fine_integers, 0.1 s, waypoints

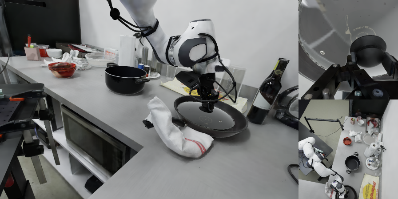R 837 -125 83, 36 -8 -93, 17 99 -2, 47. Camera 332 -534 360, 42 80 -43, 90 -41 12
83708,-12459,8251,2278,27522,-737,4692

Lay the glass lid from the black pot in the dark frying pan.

85065,-12856,7051,2150,27414,-421,717
